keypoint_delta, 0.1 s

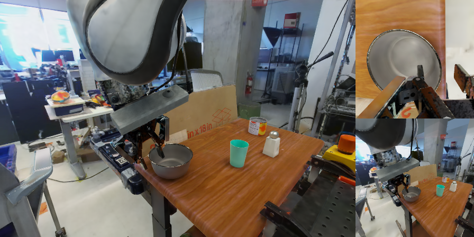R -64 237 368, 21 97 16, -77 26 -58, 46. Camera 294, 0 33 94, 100 1 0

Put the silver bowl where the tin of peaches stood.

R503522503499500500499500500
